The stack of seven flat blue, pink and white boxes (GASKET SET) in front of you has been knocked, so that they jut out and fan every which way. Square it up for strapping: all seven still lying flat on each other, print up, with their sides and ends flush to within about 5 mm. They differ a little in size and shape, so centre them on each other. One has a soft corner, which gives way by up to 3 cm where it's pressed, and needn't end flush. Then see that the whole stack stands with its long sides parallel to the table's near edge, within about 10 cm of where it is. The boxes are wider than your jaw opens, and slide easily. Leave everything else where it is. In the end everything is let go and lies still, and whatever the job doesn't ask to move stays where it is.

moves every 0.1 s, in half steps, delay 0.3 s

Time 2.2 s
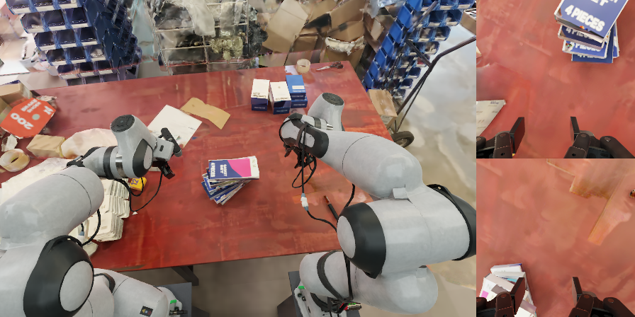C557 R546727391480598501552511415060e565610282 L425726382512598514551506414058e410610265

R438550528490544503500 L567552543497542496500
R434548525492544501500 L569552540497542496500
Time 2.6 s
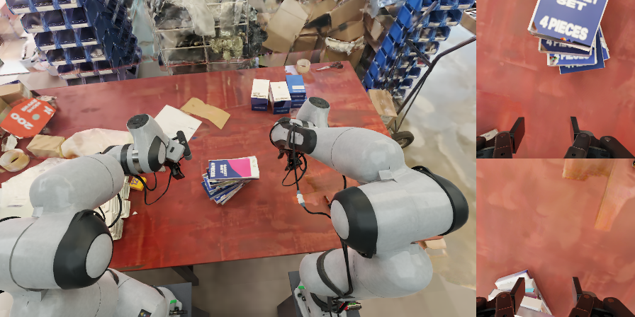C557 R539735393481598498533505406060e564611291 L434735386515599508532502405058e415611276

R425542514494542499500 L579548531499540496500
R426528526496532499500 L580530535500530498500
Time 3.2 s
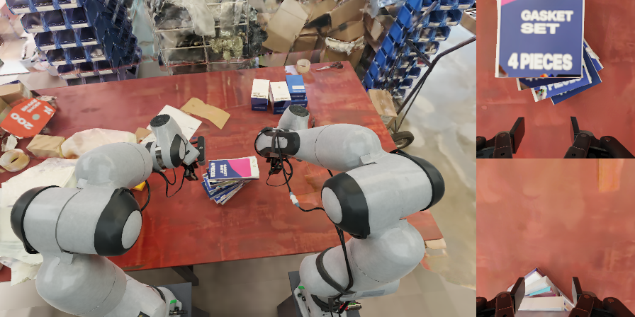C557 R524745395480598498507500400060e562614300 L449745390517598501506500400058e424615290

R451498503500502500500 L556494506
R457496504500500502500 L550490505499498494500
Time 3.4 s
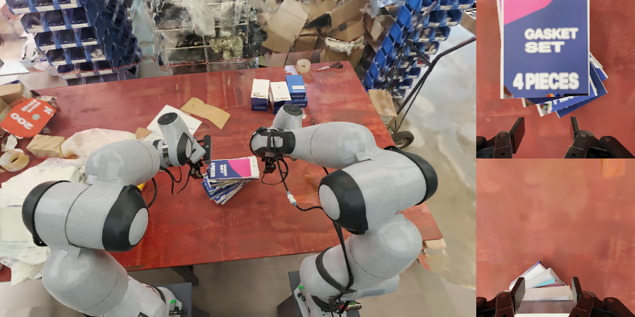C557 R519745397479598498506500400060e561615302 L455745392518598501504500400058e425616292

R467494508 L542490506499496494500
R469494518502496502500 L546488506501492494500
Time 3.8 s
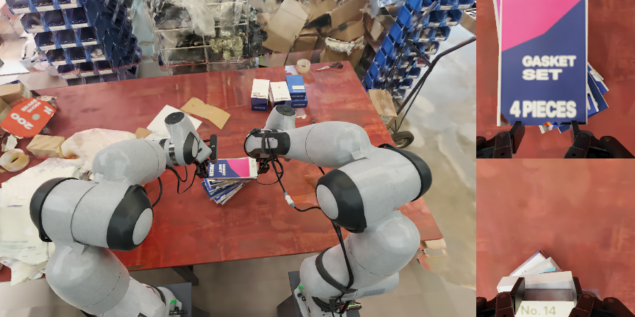C557 R515745396479598498506499400060e561615303 L458745392519598501503500400058e427616293

R477492533500488502500 L552482507501490494500
R479492534500488502500 L554482505501490494500
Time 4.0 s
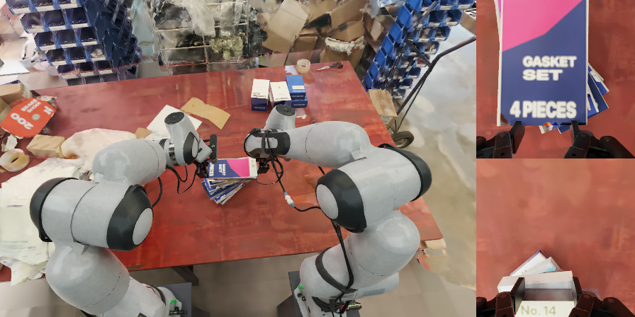C557 R515745397479598498506500400060e561615304 L458745393519598501505500400058e427616293

R480492528500490502500 L554484503501494494500
R476494527500488502500 L552486501501492494500
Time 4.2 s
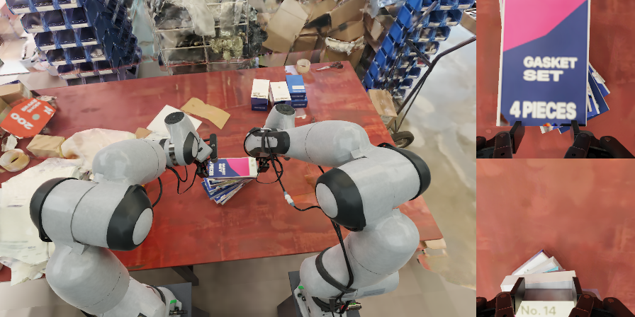C557 R515745398479598499508500400060e561615305 L458745393519598501508500400058e427616293

R474494525500484502500 L549490497501488494500
R473494523498484502500 L547490496501486494500
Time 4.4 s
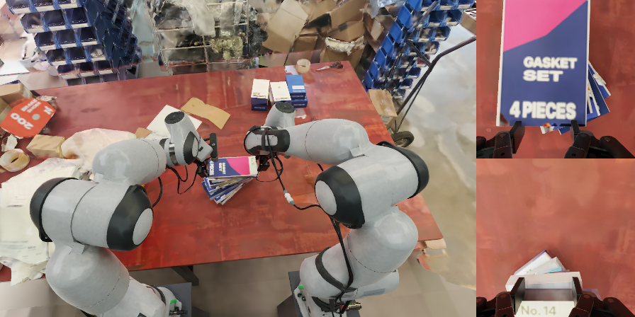C557 R515745400479598498510500400060e561616306 L459745393519598502510500400058e427616293

R473494519498486502500 L545490496503490494500
R474494513498490502500 L545490496503494494500
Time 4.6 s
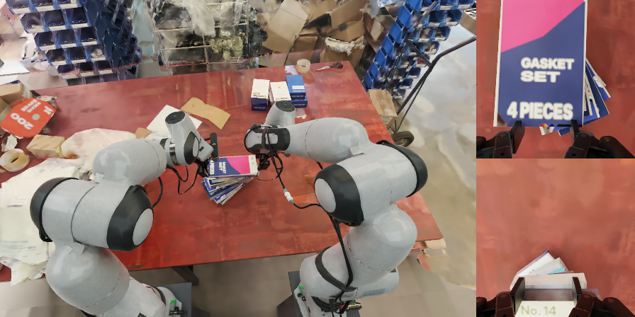C557 R515745401479598498512501401060e561616307 L459745393519598502512499401058e427616293

R475494507498492502500 L543490496503498496500
R475492505500492500500 L543490496
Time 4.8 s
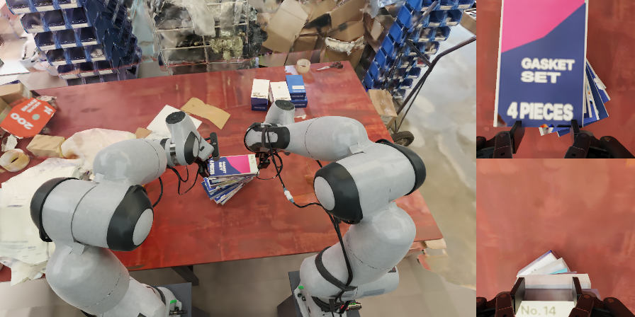C557 R515745403479598497514500401060e561617308 L459745393519598502515499401058e427616293

R475492505500494500500 L545490496
R475492503500494502500 L543490496
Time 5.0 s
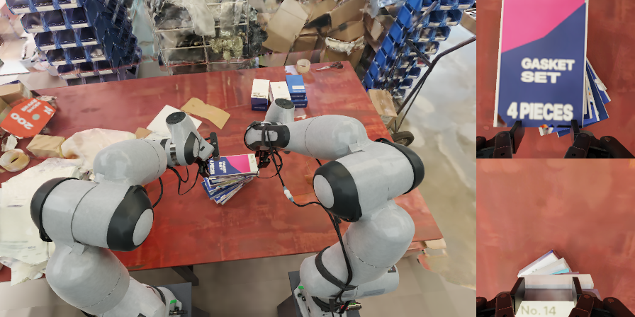C557 R515745403479598497515500401060e561617309 L459745393519598502516499401058e427616293

R473494502 L543490498
R473494502 L543490498
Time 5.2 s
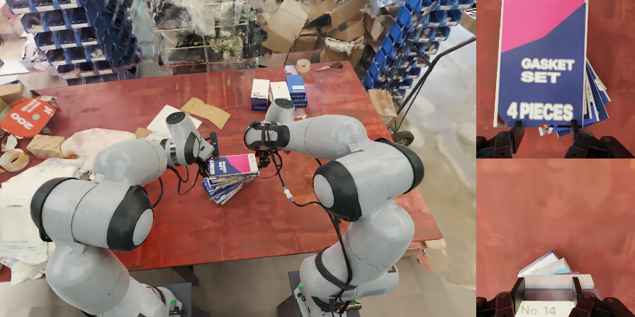C557 R515745403479598497515500401060e561617309 L460745393519598502516499401058e427616293

R475494503500490502500 L557482479503494494500
R477494503500486502500 L574476464503490494500
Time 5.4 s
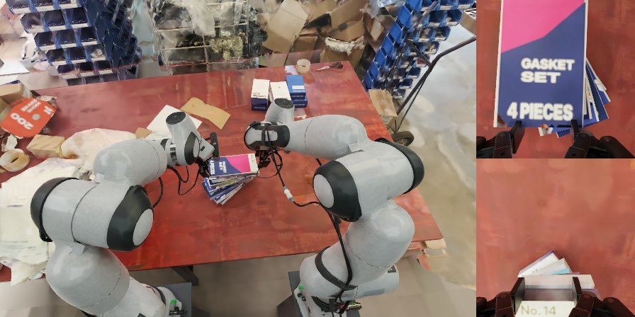C557 R515745403479598497515500401060e561617309 L460745393519598502516499401058e427616293

R499494508500488500500 L543480467504492499500
R517494510498490498500 L507486475
R520494513499494496500 L486488484504498501500
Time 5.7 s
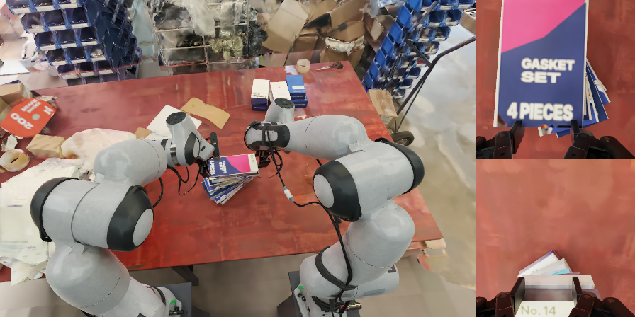C557 R516745403479598497516501401060e561617309 L460745393519598502518499402058e427616292

R521516497497498506500 L470514498505502493500
R525538479496504514500 L460538511506506485500
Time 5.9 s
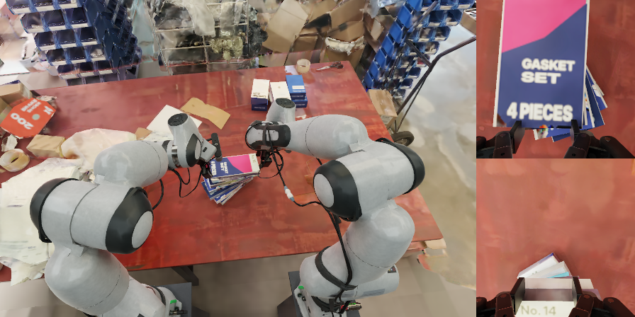C557 R517745404480598497518501402060e561617309 L462745391519598503520499402058e427616291

R524546473496504518500 L462546513504508482500
R496530485498504514500 L498530516504506486500
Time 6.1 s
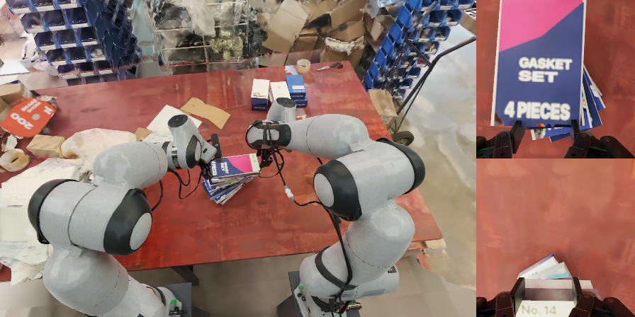C557 R518745404480598497519500402060e561617309 L461745391519598503520499402058e426616291

R461506503501502510500 L542506520503504492500
R437490500501500510500 L572488518505502493500
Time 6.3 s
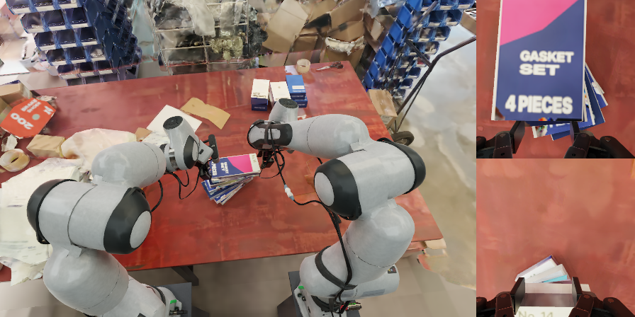C557 R519748402476597495518499402060e562618310 L458748391525597504518499402058e426616293

R424486492501500510500 L583478515505502493500
R421488501501492508500 L544474490503490494500
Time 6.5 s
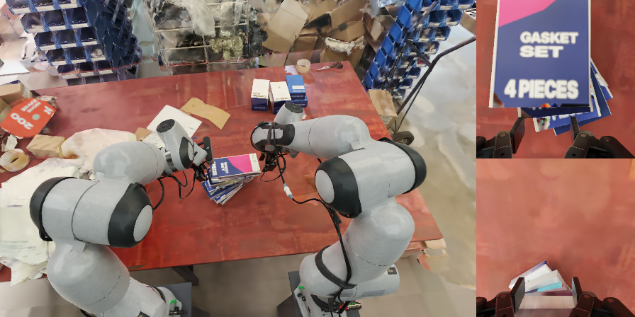C557 R520750401475597494517499402060e562618311 L457751392526597503517499401058e427617294

R404488511499484508500 L521468463503482494500
R404488511499484508500 L521468463503484494500
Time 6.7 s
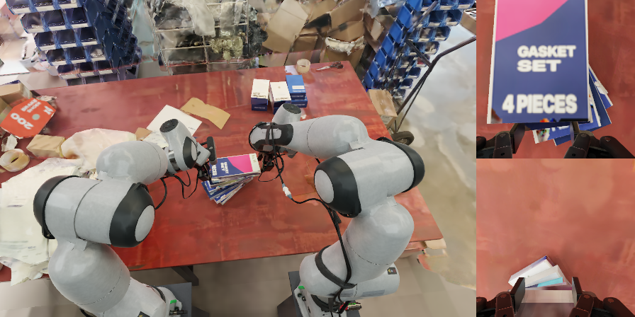C557 R517750401473596495518499402060e562618311 L461750392527596504515500401058e427617294

R406490508499478508500 L523468463503484494500
R415492503497476508500 L530470470503484494500
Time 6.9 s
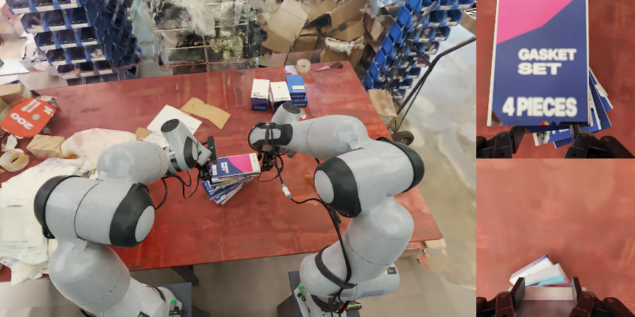C557 R516749402473596495519500402060e562618312 L460750392527596504519499402058e427617294

R458492511499482504500 L521476477503488496500
R494490515500488500500 L509482481502492498500
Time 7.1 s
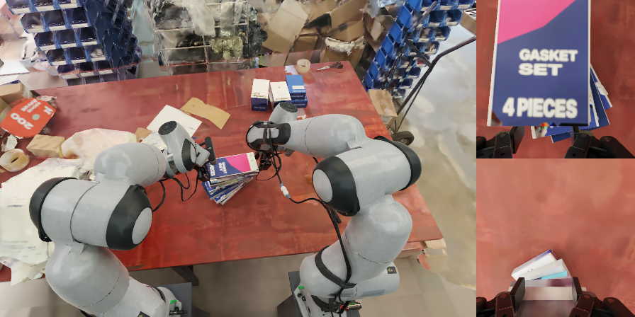C557 R513750402473596494522500403060e561619313 L457750390526596506524499403058e426616292

R524492517500492498500 L496486483
R533516512501498494500 L487514494502500502500
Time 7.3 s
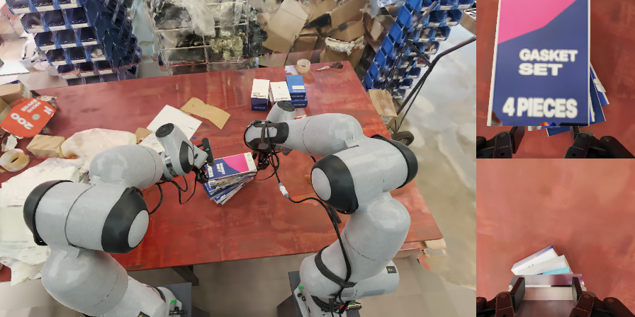C557 R511750403472596493526500404060e561620314 L456750389526596507528499404058e425615291

R540544505501500490500 L479542503501502506500
R536554501501500490500 L475552509501504506500
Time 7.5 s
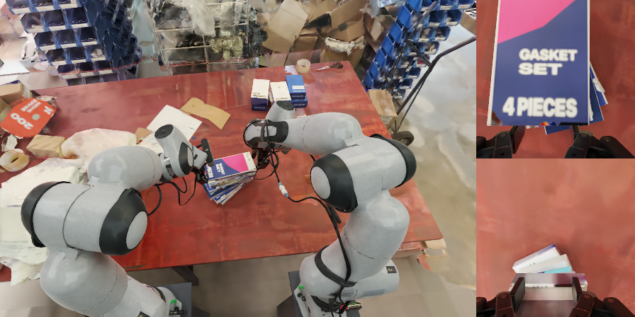C557 R511749404472596493528501404060e561620315 L456750388526596507528499404058e425615290

R501534496501500494500 L506536513501504504500
R469506494 L540512518
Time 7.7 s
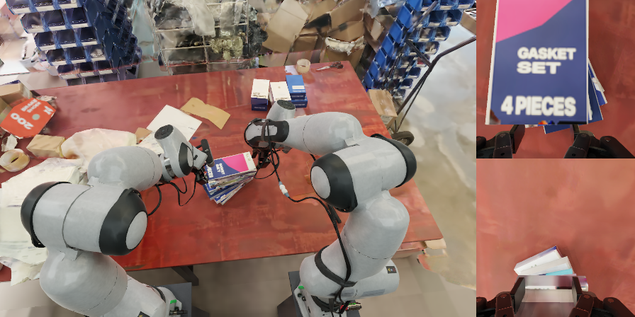C557 R514750405473596493528500404060e561620315 L455751388525596507529499404058e425615291

R464488495 L550492519
R455482488502500500500 L558480518503500496500
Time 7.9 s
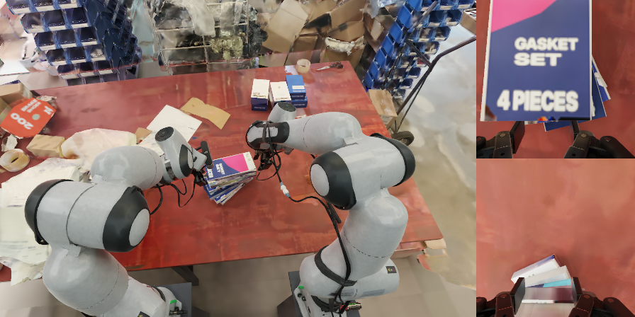C557 R515755404475596492527500404060e561621317 L453755388523597506528499404058e426616293

R454484480 L553480513
R453484477 L553480513503500496500
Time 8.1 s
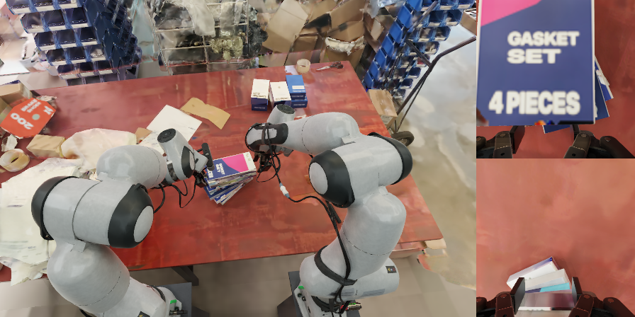C557 R513755403475596492528499404060e561622318 L456755388524597506526500404058e427617294

R442484482500496502500 L546476502503496496500
R431484487500492502500 L541472493503494496500
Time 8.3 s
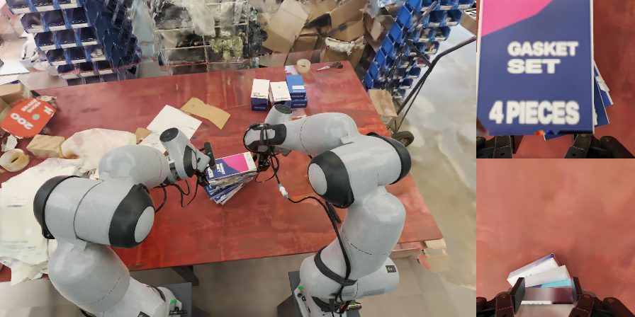C557 R513755404475597492528499404060e560622318 L457755388524597506527499404058e427617294

R425486490500488502500 L536470487503490496500
R420486491499488504500 L535466482503490496500
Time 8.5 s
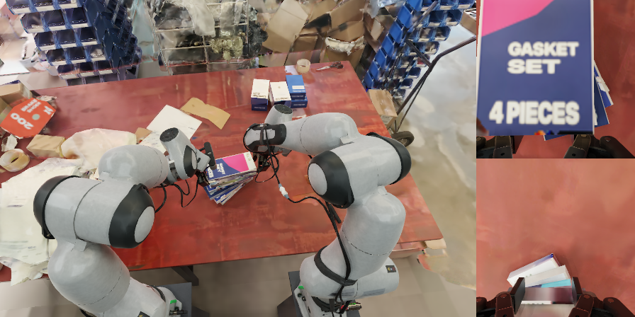C557 R513755404475597492528499404060e560622318 L457755388524597506527499404058e427617294

R416490491499488504500 L533464480504490497500
R418492491497488504500 L533462478504492497500
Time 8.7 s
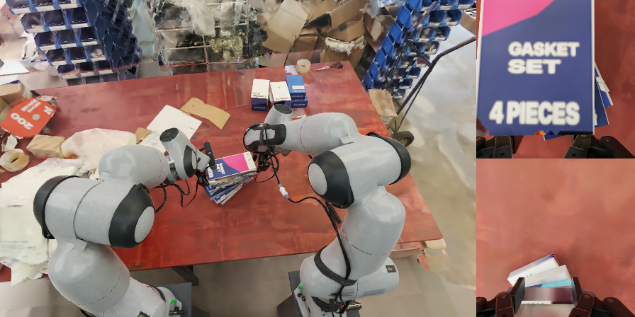C557 R512755404476597493529500404060e560622318 L456755388523597506529499404058e427617294

R420492493497488504500 L537462481504492497500
R422492494495482505500 L539462483504488497500
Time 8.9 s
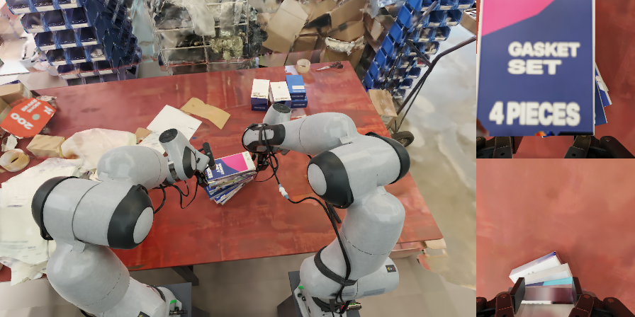C557 R511755404476597493531501405060e560622318 L455755387523597506531499405058e426616293

R422490492495478505500 L538464485505482495500
R427490490495480505500 L542464489507486495500
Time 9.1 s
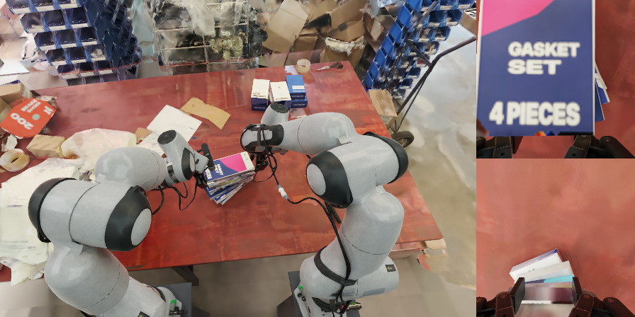C557 R509755404477597492533501406060e559622318 L454755386523597507534499406058e426616292

R433490487495486505500 L543464496507490495500
R440492484496490503500 L546464500507496495500
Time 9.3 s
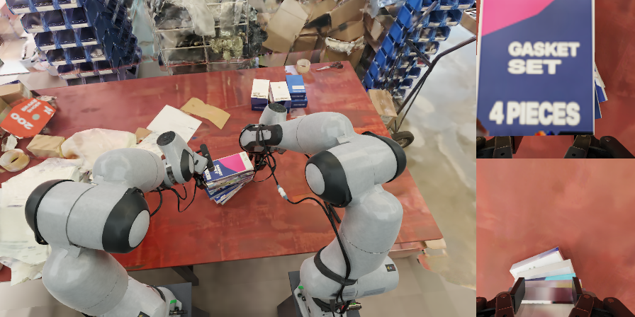C557 R508755405477597491536501407060e559623319 L454755384523597507537498407058e425615291

R444490482496492503500 L548464502506498497500
R444490482496494503500 L550464505506498497500
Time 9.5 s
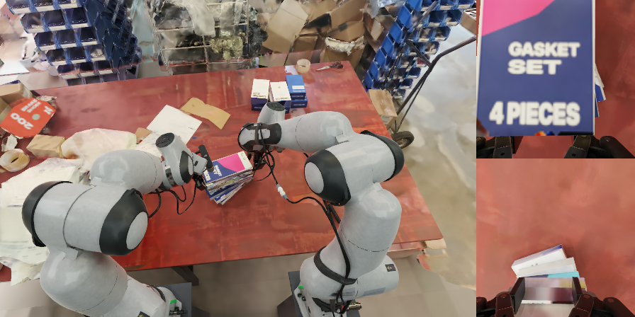C557 R507755406476597491539501408060e559623320 L453755383522597508540498408058e425615290

R446490483496494503500 L550464505506498497500
R446490483496494503500 L550464505507498495500
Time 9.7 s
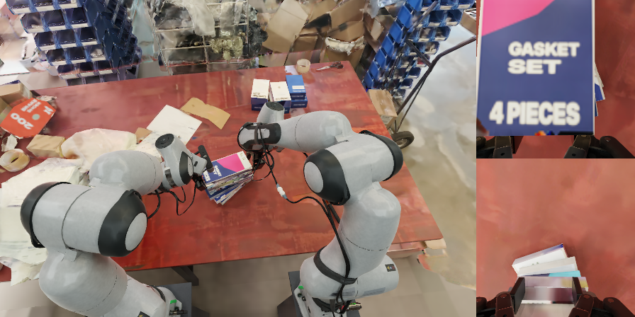C557 R506755406477597491540501408060e559624320 L453755383522597508540498408058e425615290

R446490483496494503500 L550464505507500495500
R473492492498496502500 L524474499506500497500
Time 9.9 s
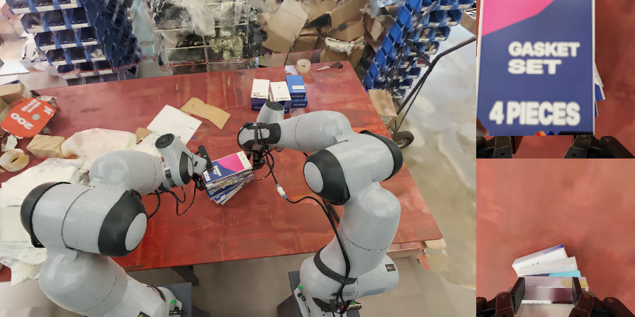C557 R506755406477597491540501408060e559624320 L453755383522597508540498408058e425615290

R502492502498498500500 L501482492504500499500
R519492511498500498500 L487486490504500501500
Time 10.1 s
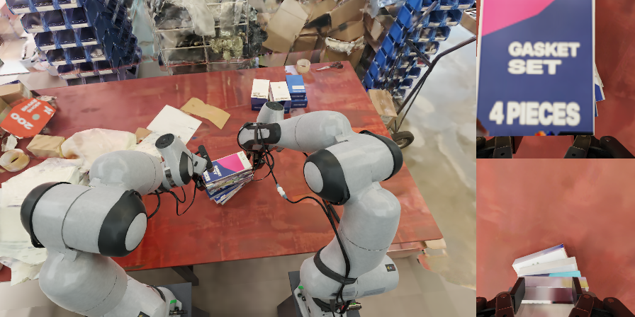C557 R506755406477597491540501408060e559624320 L453755383522597508540498409058e425615290

R524518515 L485514490
R527544522 L481542489504502501500
R501534508 L508534501
R472518496500498502500 L534518517504504499500
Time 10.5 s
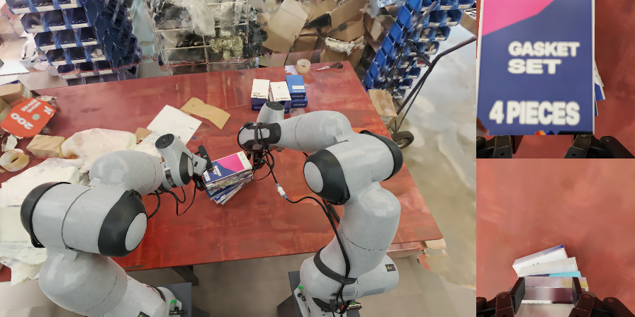C557 R507755406477597491539501408060e559624321 L452756383522597508541499409058e425615290

R456504484 L553500523504502497500
R445494472501496504500 L561486526505502493500
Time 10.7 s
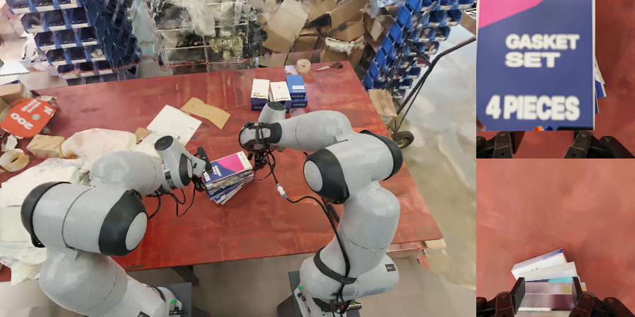C557 R509758406477597490539499408060e559625322 L451758382522597509540499408058e425616291

R443490476501490504500 L545476494505492495500
R429488476499484504500 L543464465505484495500
